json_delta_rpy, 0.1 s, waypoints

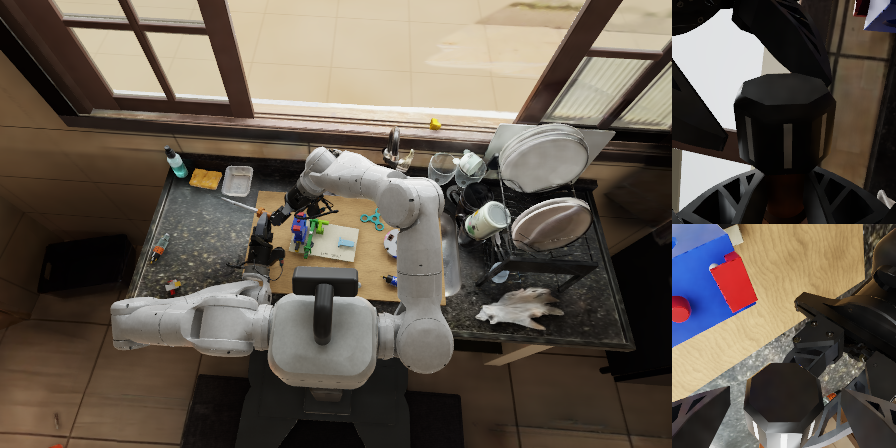R 386 174 174, -22 57 -79, -82 33 47, 62. L 394 215 160, 97 -6 22, 21 -14 -97, 24. Camera -178 -25 1209, 47 2 -88, 6 -100 1

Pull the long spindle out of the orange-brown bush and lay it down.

{"right": {"position": {"x": -0.9, "y": 2.9, "z": -4.0}, "rotation": {"roll": -0.1, "pitch": -0.1, "yaw": -0.1}, "grip": 0.70}, "left": {"position": {"x": 0.0, "y": -0.1, "z": -0.2}, "rotation": {"roll": 0.0, "pitch": 0.0, "yaw": -0.6}, "grip": 0.00}}
